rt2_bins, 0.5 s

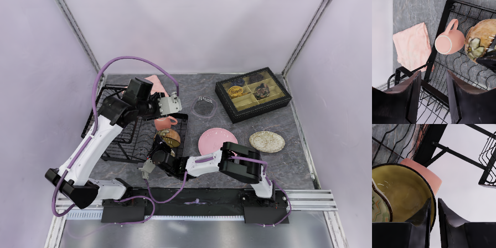R 243 164 129, 75 56 -34, 8 44 90, 11. L 289 149 307, 55 -40 -74, -83 -18 -52, 35. Camera -161 11 969, 50 2 -87, 1 -100 -2

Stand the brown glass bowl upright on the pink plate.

0 129 127 127 127 128 127 255 128 128 128 128 128 128 149
